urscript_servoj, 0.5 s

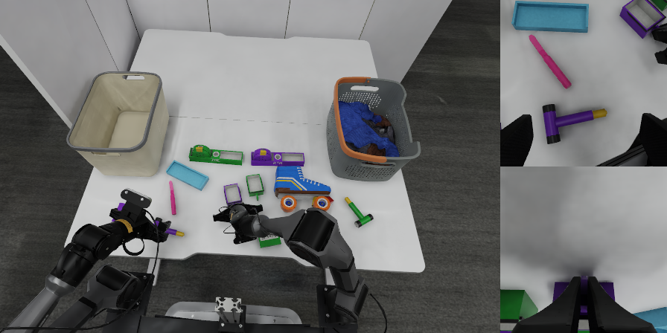R joints 61 120 -59 -77 26 -67, 286 20 20, 55 17 -82, -28 96 1, 5. L joints -20 37 -27 -1 49 -1, 171 239 193, 54 -22 -81, -37 -93 0, 82. Camera -98 -29 973, 51 1 -86, 5 -100 2
servoj([1.0614, 2.0905, -1.0364, -1.3467, 0.4526, -1.1617]) # right
rq_move(242) # right
servoj([-0.3559, 0.6477, -0.4763, -0.0096, 0.8637, -0.0095]) # left
rq_move(45) # left

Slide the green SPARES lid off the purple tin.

servoj([1.0614, 2.0911, -1.0358, -1.3488, 0.4600, -1.1595]) # right
rq_move(196) # right
rq_move(44) # left
